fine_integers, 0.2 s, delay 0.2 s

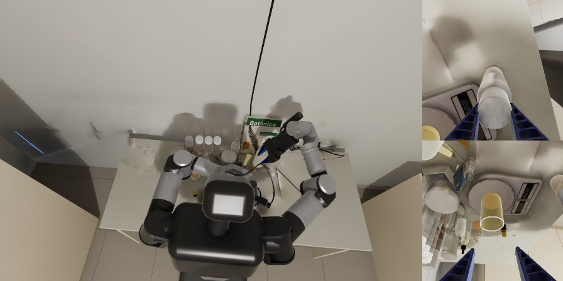R 420 -210 293, -10 41 -91, -97 -24 0, 46. L 190 -148 195, -8 -25 -97, -96 28 1, 34. Camera -161 16 1408, 52 3 -86, 8 -100 1
42030,-20975,29339,-22269,17494,5005,4591,19039,-14779,19550,17561,-23308,2229,3394

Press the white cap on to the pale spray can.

42043,-20995,29337,-22265,17499,5002,4470,19131,-14695,19717,17582,-23330,2220,0
